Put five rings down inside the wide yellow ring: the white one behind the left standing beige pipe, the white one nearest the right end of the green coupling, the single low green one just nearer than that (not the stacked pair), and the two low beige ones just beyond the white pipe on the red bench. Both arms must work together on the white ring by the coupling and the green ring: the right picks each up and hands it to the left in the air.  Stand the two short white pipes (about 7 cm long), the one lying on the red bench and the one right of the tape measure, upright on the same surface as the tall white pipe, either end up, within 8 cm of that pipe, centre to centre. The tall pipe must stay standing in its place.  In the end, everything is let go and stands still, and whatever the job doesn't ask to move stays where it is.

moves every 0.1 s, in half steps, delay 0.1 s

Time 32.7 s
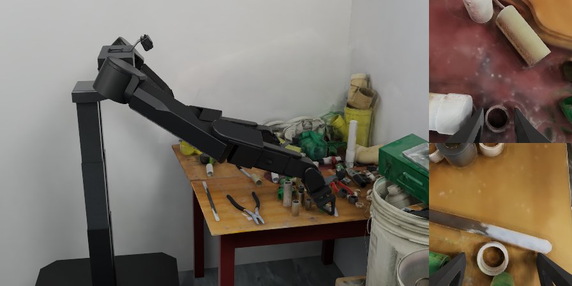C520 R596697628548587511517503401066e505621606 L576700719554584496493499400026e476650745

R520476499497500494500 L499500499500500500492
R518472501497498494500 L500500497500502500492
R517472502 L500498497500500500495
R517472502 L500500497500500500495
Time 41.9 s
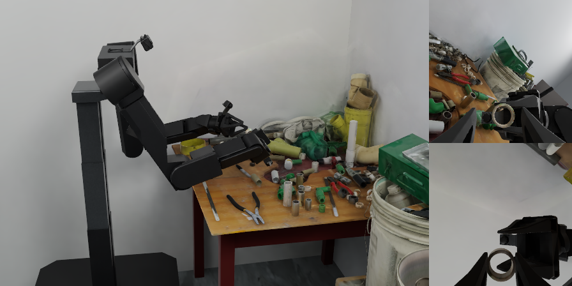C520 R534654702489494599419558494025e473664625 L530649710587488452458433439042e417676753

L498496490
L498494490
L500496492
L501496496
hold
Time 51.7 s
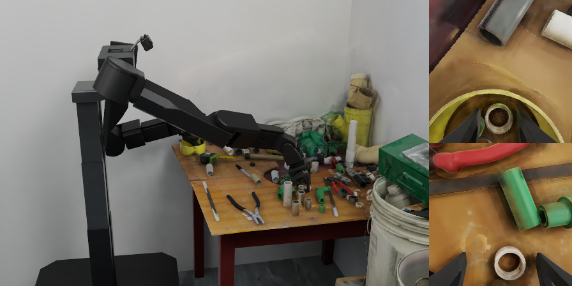C520 R587697670543589489477499403065e508623641 L483694779538583542574500432034e392675752

R504494501501500499495 L476438467516502483500
R503496500500500500495 L479438464514504483500
R501498499500500500495 L485450475511504486500
R501496499500500500495 L491466480507504490500e482500478
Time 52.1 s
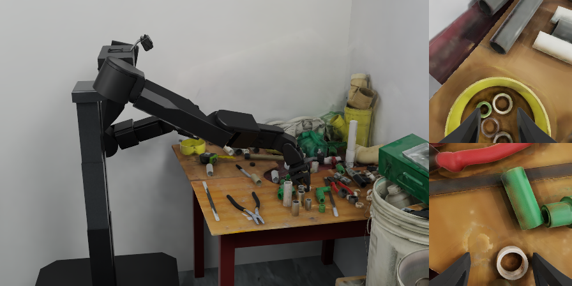C520 R587697671543590489477499403056e508623641 L480684775546573551574500433034e387674748

R501498499500500500495 L495482487504502496500e492500482
R503498500500500500495 L495492490
R501498499500500500495 L496494499
R503498497500500500495 L497494497
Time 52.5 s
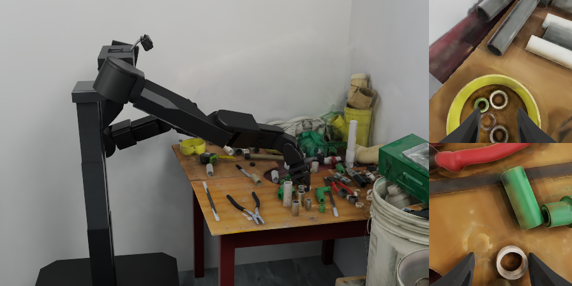C520 R587697671543590489477499403049e508623641 L479681773548571552573499432034e386674745

R503498500500500500495 L497494497
R501498499500500500495 L497494497
R500498500500500500495 L497496500
R500500503500498500495
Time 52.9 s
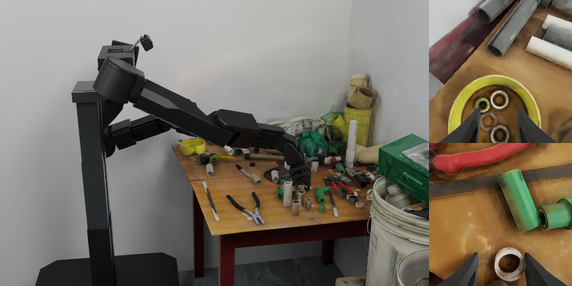C520 R587697670543590489477499403041e508623641 L479681774549570552574499432034e385674745

R501500501500500500495
R500500500500500500495
R499498501500500500495
R500498503501500499495
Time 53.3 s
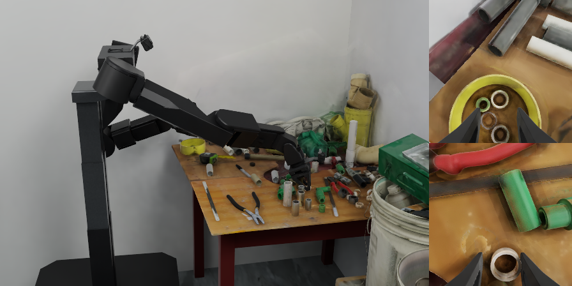C520 R587697670543590489477499403034e508623641 L479681773549570552574499432034e385674745

R501500501501500499495
R499500501500498500495
R499500499500500500495
R500500500500500500495
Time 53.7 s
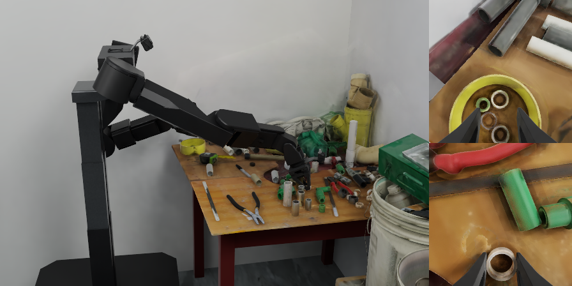C520 R587697671543590489477499403027e508623641 L479681774549570552574499432034e385674745

R499502499500500500495
R500502497500500500495
R499502499500500500495
R500500497500500500509
